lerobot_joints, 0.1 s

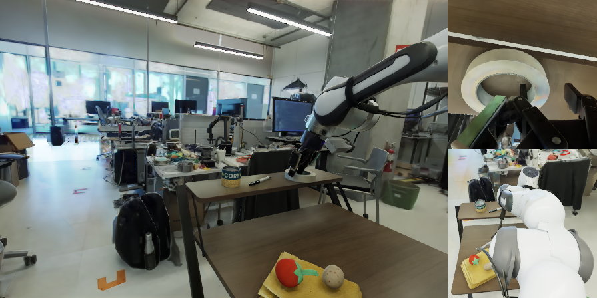R joints -11 63 13 -61 -5 144 -19, 859 -19 161, 35 11 -93, -26 97 2, 53. Camera 277 547 371, 89 -42 -17, -42 -91 5
{"j1.pos": -10.6, "j2.pos": 63.0, "j3.pos": 12.7, "j4.pos": -61.2, "j5.pos": -4.7, "j6.pos": 143.9, "j7.pos": -18.9, "grip.pos": 59}

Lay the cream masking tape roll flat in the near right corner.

{"j1.pos": -9.1, "j2.pos": 67.7, "j3.pos": 11.7, "j4.pos": -54.3, "j5.pos": -5.5, "j6.pos": 142.1, "j7.pos": -18.9, "grip.pos": 59}
